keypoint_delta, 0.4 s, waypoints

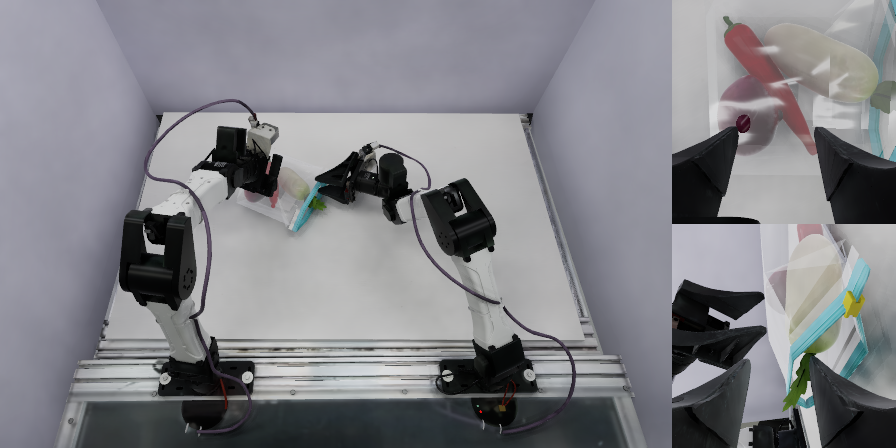R -33 886 638, -92 11 38, 12 99 -1, 50. L -183 863 628, 29 71 64, 91 -1 -41, 65. Camera 967, 0 86 50, 100 0 0

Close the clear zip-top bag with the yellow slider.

R470510514495501492497510486 L503500494506502493497505496
